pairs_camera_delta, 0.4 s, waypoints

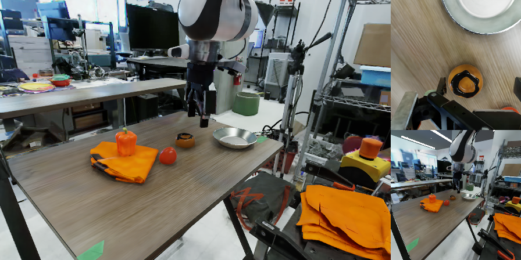R 5 -23 662, -7 93 36, 38 36 -85, 88. Camera 300, 6 -93 -37

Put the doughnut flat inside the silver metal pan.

position x=-20 y=+8 z=+1 rotation rx=+0.4 ry=+1.7 rz=+0.2 grip=-1
